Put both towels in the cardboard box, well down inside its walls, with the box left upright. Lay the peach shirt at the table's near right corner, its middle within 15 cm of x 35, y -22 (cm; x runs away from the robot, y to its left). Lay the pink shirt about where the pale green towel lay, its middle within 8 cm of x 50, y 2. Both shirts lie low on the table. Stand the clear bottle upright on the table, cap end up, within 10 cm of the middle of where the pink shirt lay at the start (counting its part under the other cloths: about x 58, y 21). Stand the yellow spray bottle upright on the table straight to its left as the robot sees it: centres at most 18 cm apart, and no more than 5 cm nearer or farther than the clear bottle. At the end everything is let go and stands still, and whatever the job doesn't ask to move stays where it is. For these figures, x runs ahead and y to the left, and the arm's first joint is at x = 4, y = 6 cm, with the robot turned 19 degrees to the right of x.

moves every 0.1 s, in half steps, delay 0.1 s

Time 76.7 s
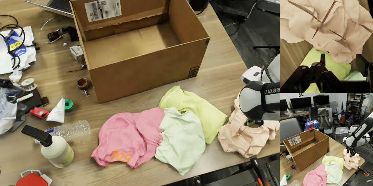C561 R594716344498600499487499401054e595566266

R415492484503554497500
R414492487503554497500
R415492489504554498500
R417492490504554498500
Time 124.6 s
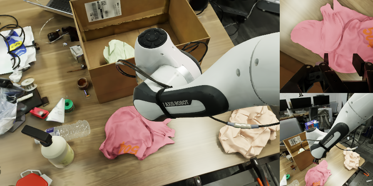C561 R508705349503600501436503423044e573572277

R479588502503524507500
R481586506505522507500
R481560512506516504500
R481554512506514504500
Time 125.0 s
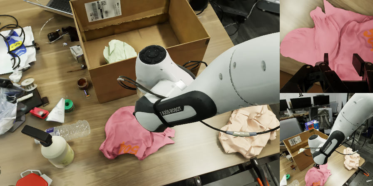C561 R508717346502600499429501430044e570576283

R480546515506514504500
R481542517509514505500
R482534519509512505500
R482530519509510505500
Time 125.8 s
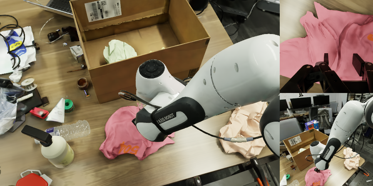C561 R508731344502600497421500438044e565581289

R483516521508506503500
R482514523509506505500
R482510523509504505500
R482506525509502505500
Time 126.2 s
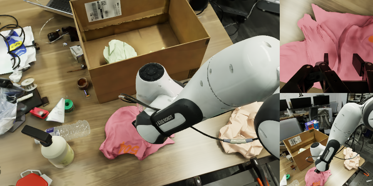C561 R508734343502600497420500440044e563583290

R482500525509502505500
R481496526509502505500
R481496528509502505500
R482496525509502505500
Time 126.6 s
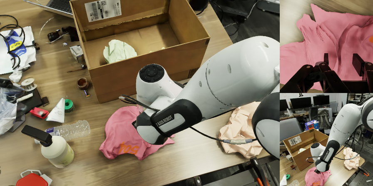C561 R507734343502600497419500441044e563583291

R485496522508500503500
R489498516
R493500509
R497502503
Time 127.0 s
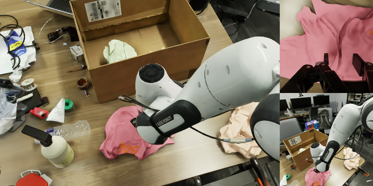C561 R506734345500600500419500441044e562583291

hold
hold
hold
hold
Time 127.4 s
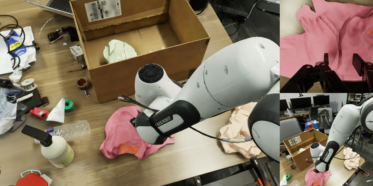C561 R505734346500600501419500441044e562584291

hold
R500504500
R499510503
R499514503
R500518504
R500520504
R498520505
R498520505
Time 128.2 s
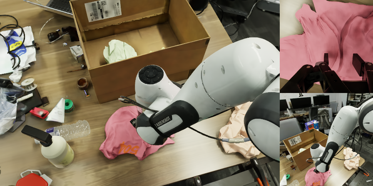C561 R506736346500600501419500441044e561585292

R497522503
R498520501
R498520501
R498520501
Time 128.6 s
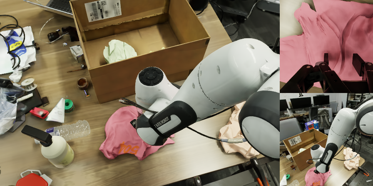C561 R506739346500600501419500441044e560587294

R498518501
R498520501
R498520501
R498520501
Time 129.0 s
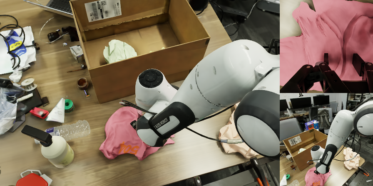C561 R506742347500600501419500441044e559588295

R498520501
R498522501
R498524501
R498528501
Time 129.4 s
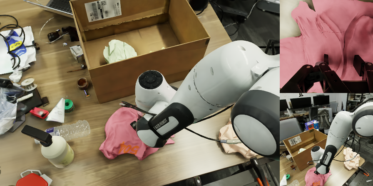C561 R505743347500600501419501441044e558589295

R500532500
R499536498
R500500500
R500500500
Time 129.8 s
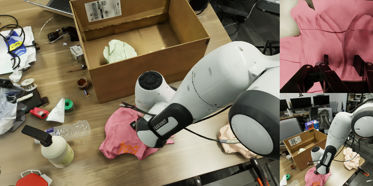C561 R505744347500600501419501441044e558590296

hold
hold
R504510494500500500460
R507518491500500500460
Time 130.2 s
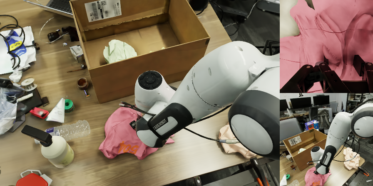C561 R505744348499600502419501441044e558590296

R507518491500500500460
R506518489499500498465
R506496489497500499465
R506472489497500499466
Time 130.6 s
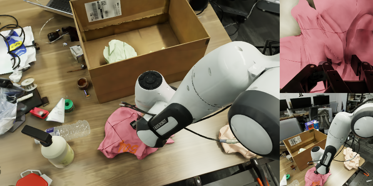C561 R505744348500600502419501441035e558590296

R528436490
R551398493
R551404491
R544422485
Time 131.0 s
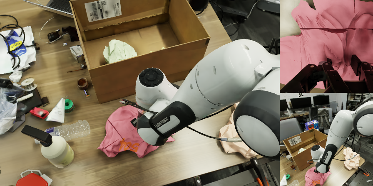C561 R506739349500600503419502442035e560587294

R530452478
R519476472
R512486473494498501490
R510488478494498501490
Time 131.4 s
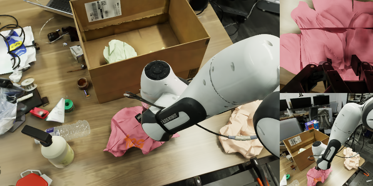C561 R510733349500600503419502442034e564582290

R508486483
R507486491
R505488496
R502494499
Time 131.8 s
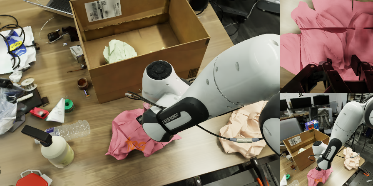C561 R511732347500600501419501441034e565581290

hold
R498504501
R498504501
R496504502
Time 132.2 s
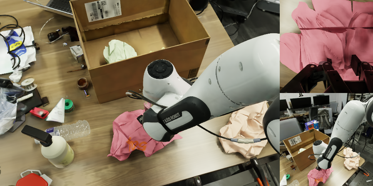C561 R511731347500600501419500441034e566581289

R496504502
R496504502
R496504502
R497504503
R497504503
R497504503
R497504503
R497504503
R497504503
R497502503
R497502503
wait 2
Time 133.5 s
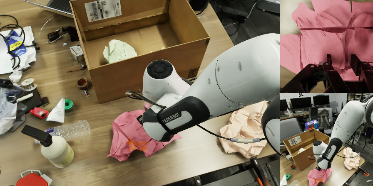C561 R511731347500600501419500441034e566581289

hold
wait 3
R526502504503496501490
R550502509501494502490
R578504514501490502490
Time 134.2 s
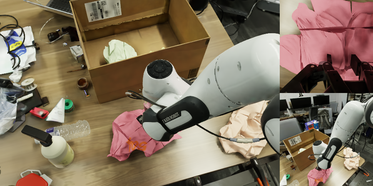C561 R512731347500600501419500441034e566581290

R597504519501490502490
R606502518501488502490
R606496513501488502490
R602496509501488502490
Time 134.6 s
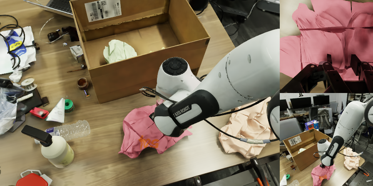C561 R524734351500600500422500438034e570581292

R598496506503488501490
R570494500503490501490
R560502498503492501490
R551508498503492501490
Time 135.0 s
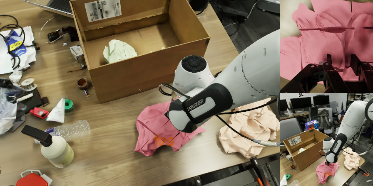C561 R535735354500600500424500435034e575581294

R549512498503492501490
R543512499503494501490
R537516499
R528518499
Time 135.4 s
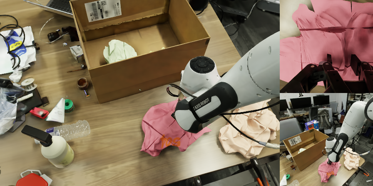C561 R541737354500600500425500434034e577581295

R523520499
R522520499
R522518501
R522518501
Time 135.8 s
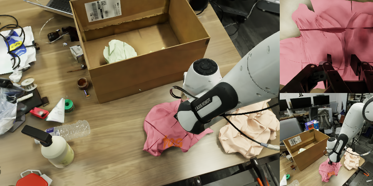C561 R544740354500600500425499434034e577582297

R523516503
R519512503503494501490
R514506503503494501524
R512502502503494501524
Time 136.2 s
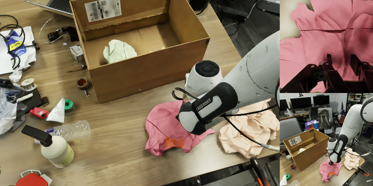C561 R546742354500600500425499434034e577583298

R509500501502496499524
R509500501502496499517
R508500499502496499508
R508500499
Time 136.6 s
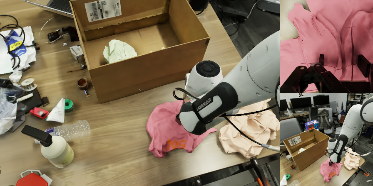C561 R546742354499600500426499433058e577583298

R508500499
R507500497
R506500498
R505500496
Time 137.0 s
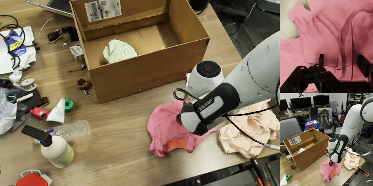C561 R547742355499600501427500432058e577583298

R503500497
R503500497
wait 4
R500468500
R497436503501500502500
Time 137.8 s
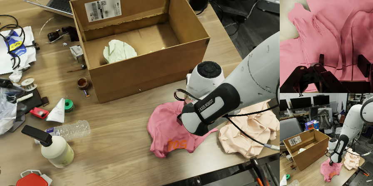C561 R547743354499600501427500432058e578583298

R492390501
R487352499
R467330488500496500500
R449322478
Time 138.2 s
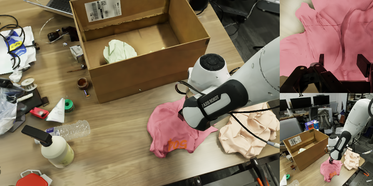C561 R547732356500600502427501432058e581578291

R454368474
R436388467499494503505
R422404462497492503500
R406420460495490504500
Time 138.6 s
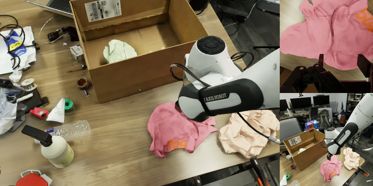C561 R542713355500600503428503430059e583570277

R398426461495490504500
R394434467495492504500
R395440469496494502500
R393446470496494502500
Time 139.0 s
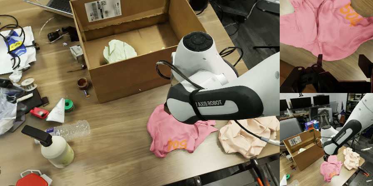C561 R530704349500600503433502425063e583567269

R392448470494494502500
R392448470494494502500
R392446470494494502500
R392446470496494502500
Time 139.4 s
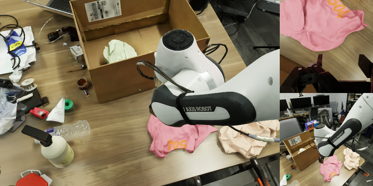C561 R518698346500600503437502422063e581567267

R391448469496494502500
R391450469494494502500
R389454469494494502500
R389456469494494502500
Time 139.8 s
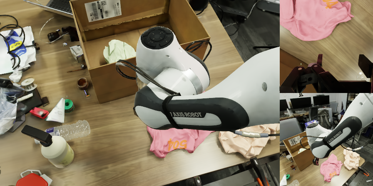C561 R505691341500600503441502419063e579567266

R387460470494494501500
R384464469494494501500
R385466471496492500500
R383468472496492500500
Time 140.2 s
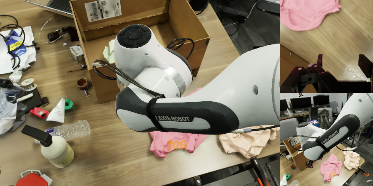C561 R492686337499600503445502417063e576568267

R385470471496492500500
R383472470496494500500
R383472470495494498500
R383474470495494498500
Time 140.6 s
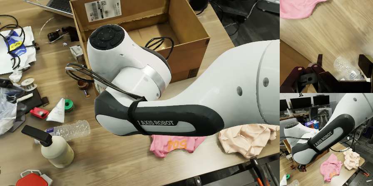C561 R479682333499600503449502414063e572570270

R382476468495494498500
R382480468496494500500
R382482468496494500500
R381484466496494500500
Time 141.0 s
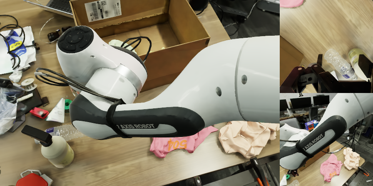C561 R466680329499600503453502412063e567573274

R379484467493494499500
R379488467493494499500
R379490467493494499500
R379492467496494500500
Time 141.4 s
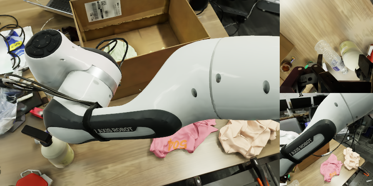C561 R454678326499600503456502410063e561577277

R381494466496494500500
R406496473496496500500
R415496474495498498500
R422496477
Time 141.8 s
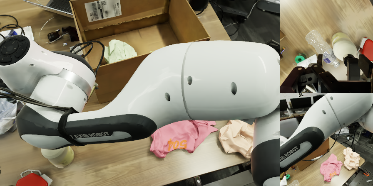C561 R441678322499600503460502408063e552583281

R425496478496500500500
R434496478
R441496480496500500500
R449496483
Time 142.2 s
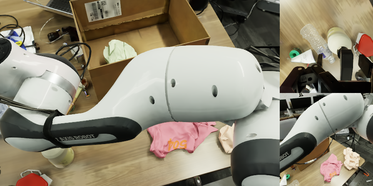C561 R433678320499600502462502408063e547588282

R453496483
R456496484496500500500
R458496483
R460496482
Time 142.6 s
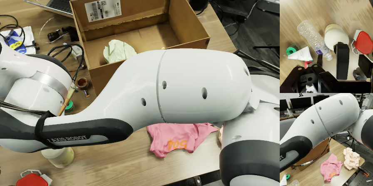C561 R429678319499600502463501407063e544591283

R460496482
R467496484
R472496486
R477496488
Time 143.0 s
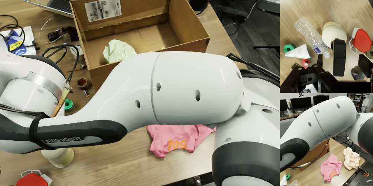C561 R426678318498600501464501407063e542593283

R482496488
R484496487
R484496487
R484496489
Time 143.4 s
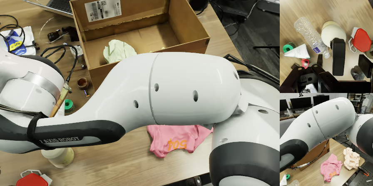C561 R425678318499600501463501407063e541594283

R487496495
R493498499
hold
hold
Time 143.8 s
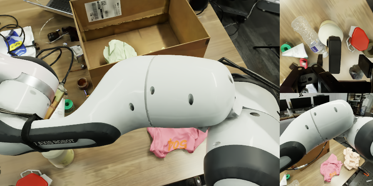C561 R423678317499600500463500407063e539596283

hold
hold
R503498497
R503498497
R503498497
R503498497
R503498497
R503498497
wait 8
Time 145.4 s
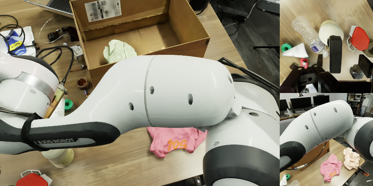C561 R423678317499600500462500407063e539596283

hold
hold
hold
hold
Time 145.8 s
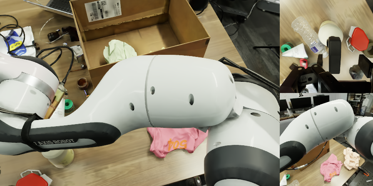C561 R423678316499600500462500407063e539596283

hold
R500524504500498500500
R501546506
R501568506500496500500
R499584507
R495586509
R491584510
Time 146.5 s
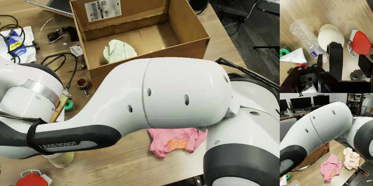C561 R425685316501600499463500407063e539597283

R490576511503496503500
R488570512503496503500
R486550513503496503460
R486532513505496502460
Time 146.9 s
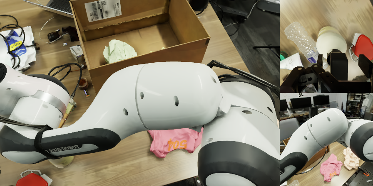C561 R426695315501600498463499407063e538599285

R484518513506496504460
R484510513506496504460
R487508514506496504460
R487508514505496502469
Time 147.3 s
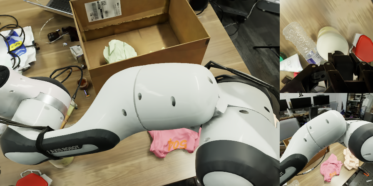C561 R426697315501600498463498407031e537600285

R488508512505496502472
R488508507503498503472
R489508505501498502472
R490508502
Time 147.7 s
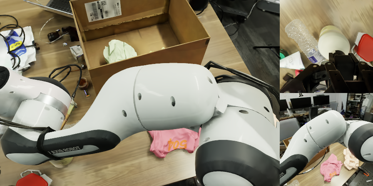C561 R425697317500600500465500407028e537600285

R494508501
R494508501
R494508501
R496486500
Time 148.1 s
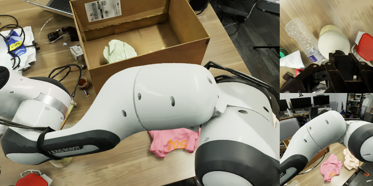C561 R425697317499600500465500406028e537600285

R496464500
R496434500
R497406499
R500390496
R506384493
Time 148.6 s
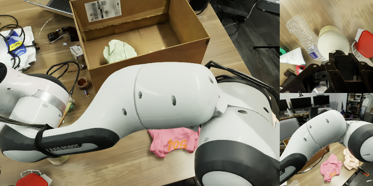C561 R423694318498600501465500406028e537600285

R510406489
R513430486
R515452485
R514462483
